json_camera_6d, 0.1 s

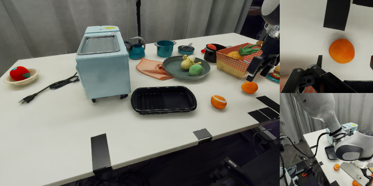R 474 -61 558, 3 78 63, -91 28 -30, 83. Camera 388, -3 -79 -62
{"arm": {"position": [0.474, -0.061, 0.558], "rotation": [0.405, 0.563, -0.721, -0.914, 0.279, -0.295], "gripper": 0.083}}

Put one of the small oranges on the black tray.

{"arm": {"position": [0.476, -0.029, 0.589], "rotation": [0.422, 0.553, -0.719, -0.906, 0.283, -0.314], "gripper": 0.082}}
